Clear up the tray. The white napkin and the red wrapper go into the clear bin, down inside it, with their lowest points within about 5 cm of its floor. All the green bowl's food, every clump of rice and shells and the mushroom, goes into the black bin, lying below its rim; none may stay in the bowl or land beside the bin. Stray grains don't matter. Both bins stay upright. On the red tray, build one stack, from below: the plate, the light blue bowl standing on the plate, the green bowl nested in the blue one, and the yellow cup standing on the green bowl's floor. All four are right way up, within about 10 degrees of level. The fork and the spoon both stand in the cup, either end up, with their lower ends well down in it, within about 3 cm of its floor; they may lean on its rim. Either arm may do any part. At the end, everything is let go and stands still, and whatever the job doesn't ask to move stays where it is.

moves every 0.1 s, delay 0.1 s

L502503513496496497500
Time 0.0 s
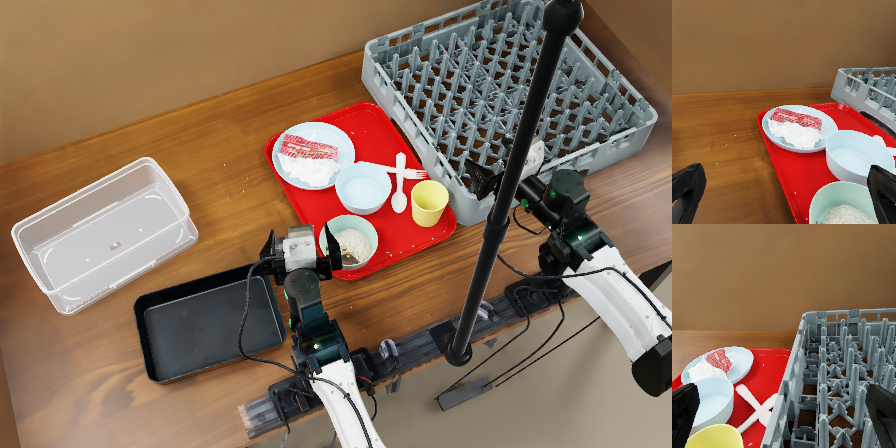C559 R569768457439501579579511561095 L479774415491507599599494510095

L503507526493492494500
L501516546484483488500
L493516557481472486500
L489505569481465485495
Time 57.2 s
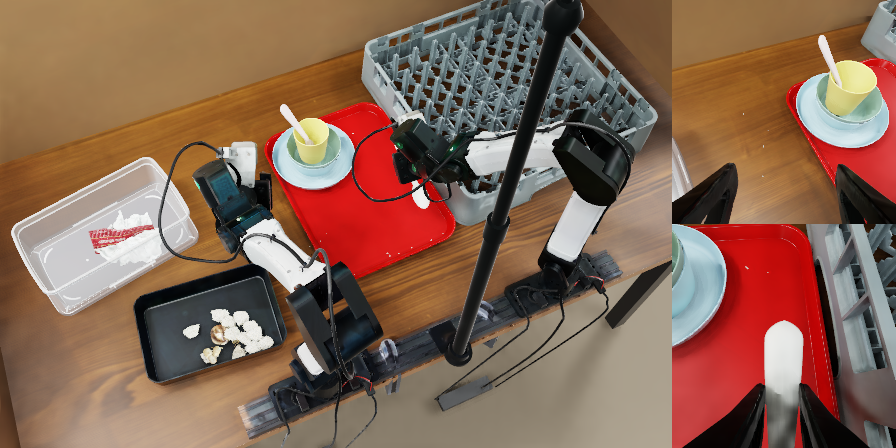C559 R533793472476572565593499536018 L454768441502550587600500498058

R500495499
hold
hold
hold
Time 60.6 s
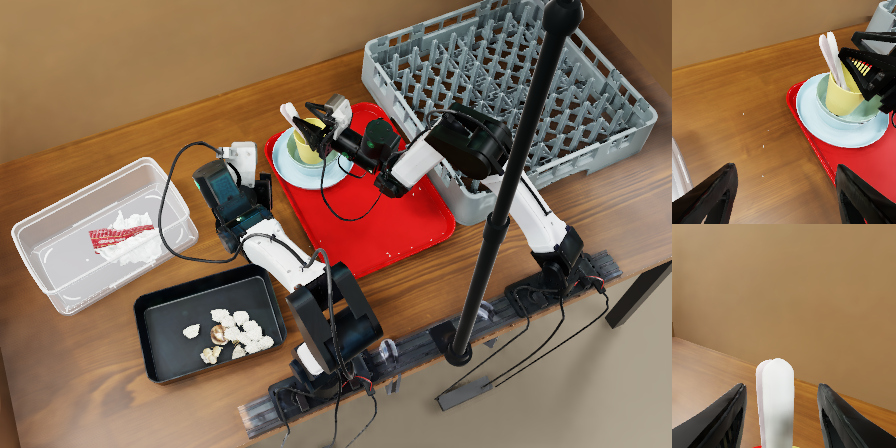C559 R478779491417485554555498583040 L454768441502550587600500498058

R524435484502500503500
R534429478502500503500
R548452468494501492500
R558477462486501481500
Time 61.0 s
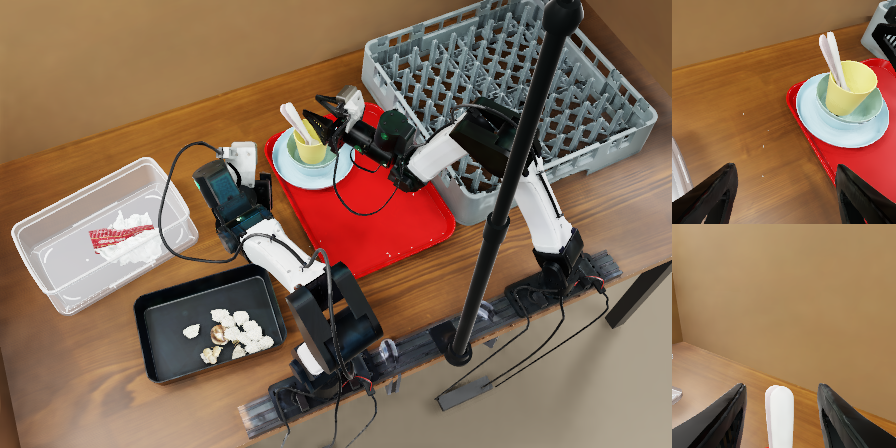C559 R486768485416489554554498584040 L454768441502550587600500498058

R563482459484502478500
R563474460485502480500
R548484470487502483500
R535497479489503485500
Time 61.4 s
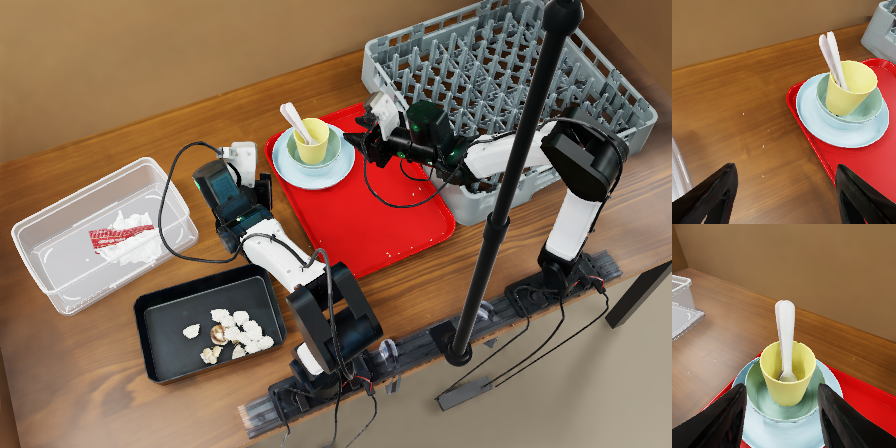C559 R506769471419531551553498585040 L454768441502550587600500498058

R518502491493503492500
R507494498498503499500
R501483502501503504500
R501483502501503504500
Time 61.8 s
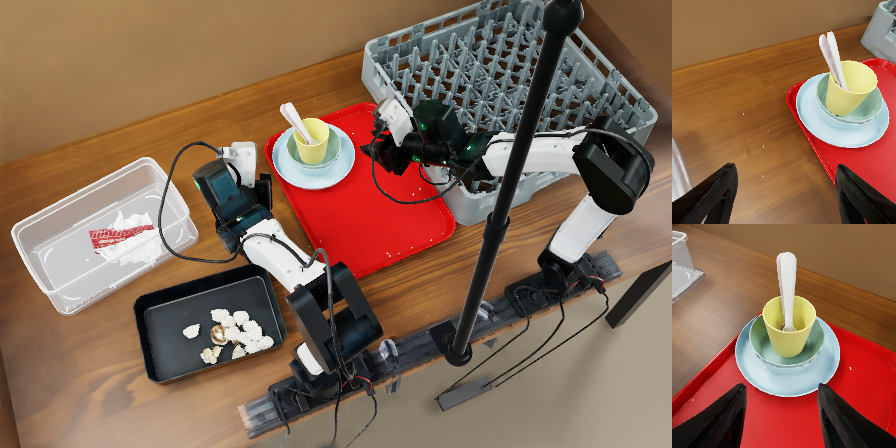C559 R512773467425545547553499585040 L454768441502550587600500498058

R501483502501503504500
R501483502501503504500
R501484501501502503500
R500487502501502502500
R499491502
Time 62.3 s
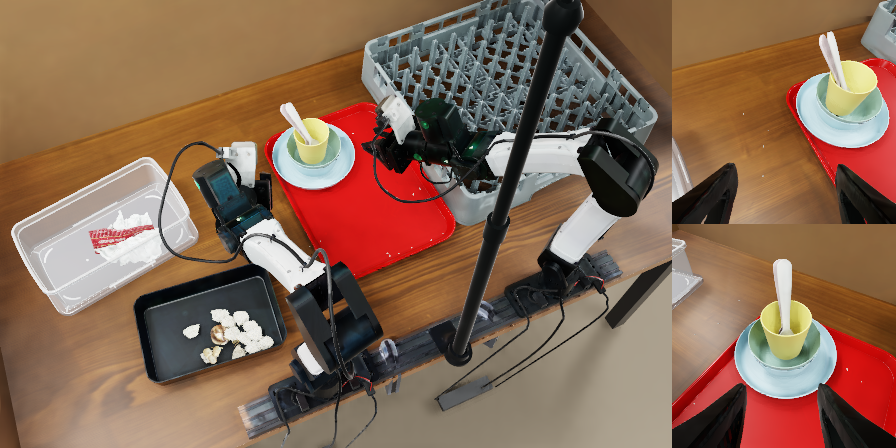C559 R513770467425544549554500584040 L454768441502550587600500498058

R498492502
R498495501
R499496500
hold
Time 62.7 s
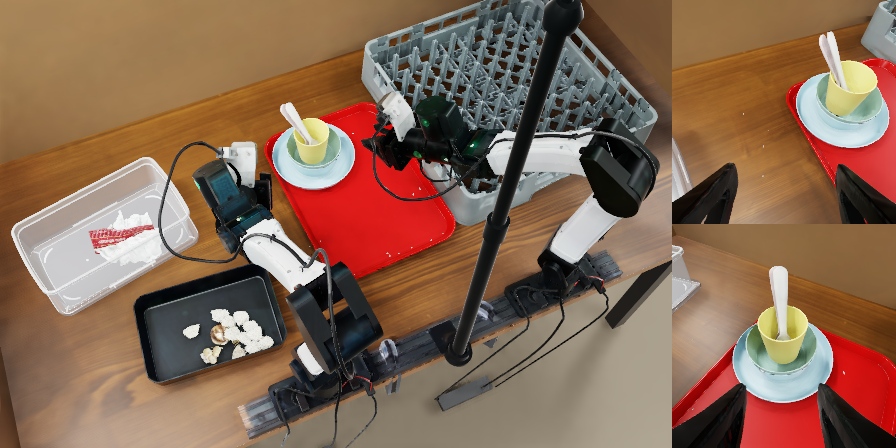C559 R513769468425543550556500583040 L454768441502550587600500498058

hold
hold
hold
hold
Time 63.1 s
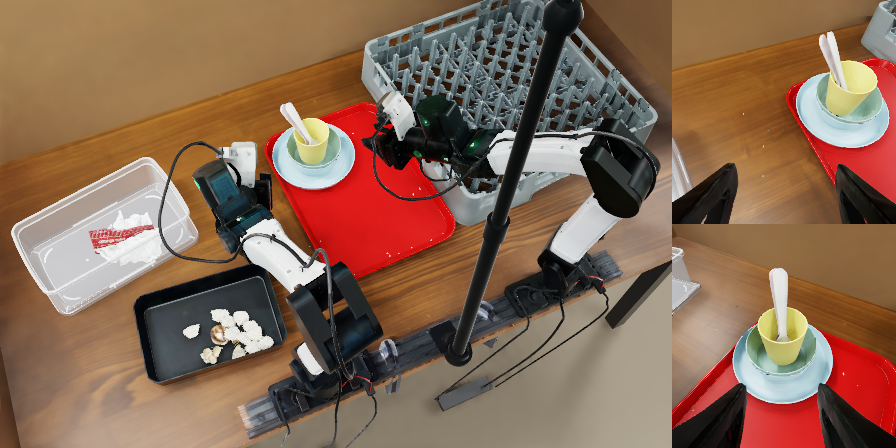C559 R513768468425543550556500583040 L454768441502550587600500498058

hold
hold
hold
hold
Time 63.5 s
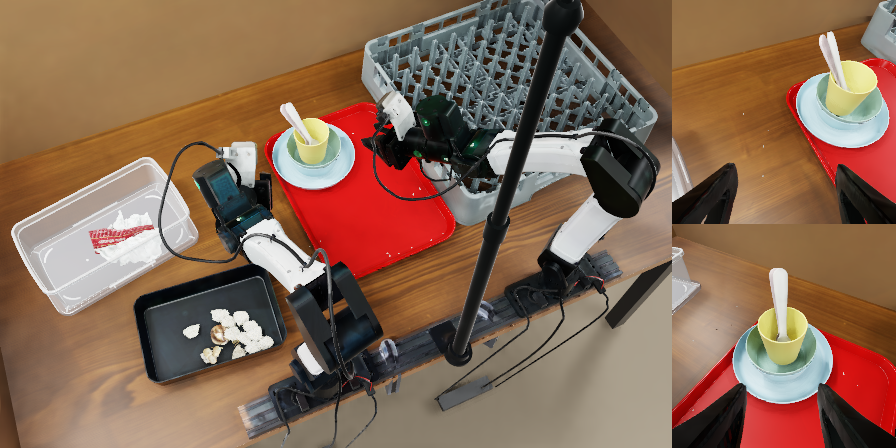C559 R513768468425543550556500583040 L454768441502550587600500498058

hold
hold
hold
hold
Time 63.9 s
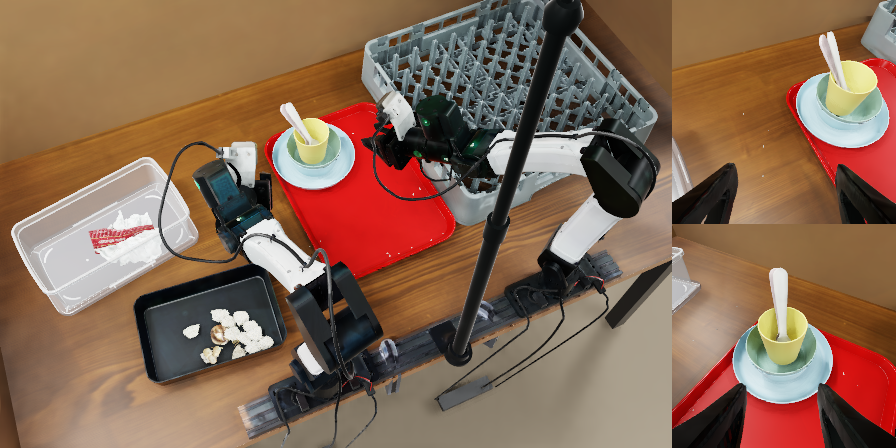C559 R513768468425543550556500583040 L454768441502550587600500498058

hold
hold
hold
hold
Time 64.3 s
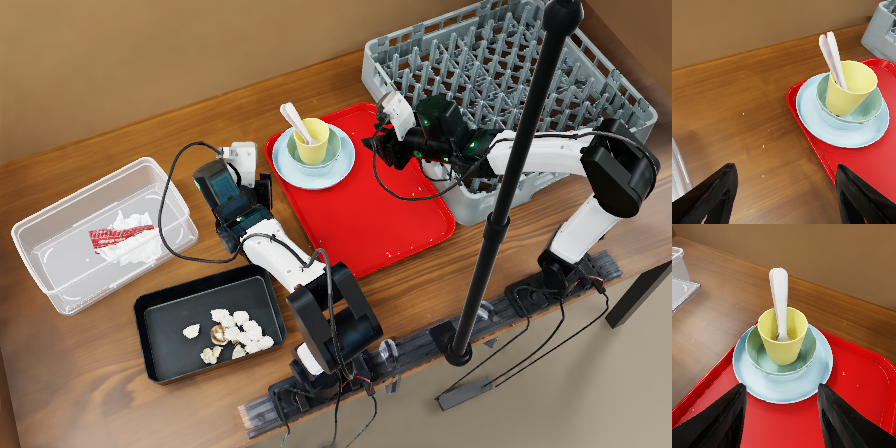C559 R513768468425543550556500583040 L454768441502550587600500498058

done
